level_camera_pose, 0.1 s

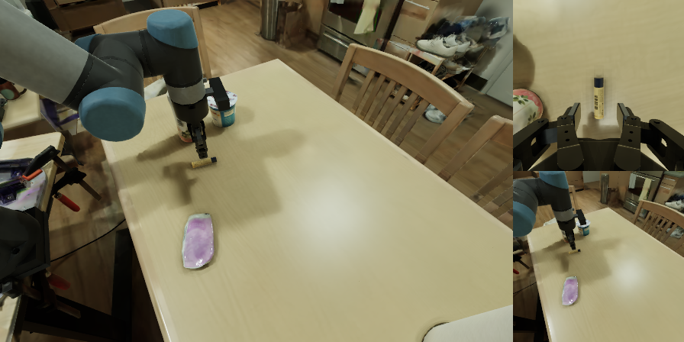R -144 459 454, -1 100 0, 32 0 -95, 44. Camera 530, 0 78 63, 100 0 0
R464615363499600500532500405044

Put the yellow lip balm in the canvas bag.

R463622363499600500532500405044
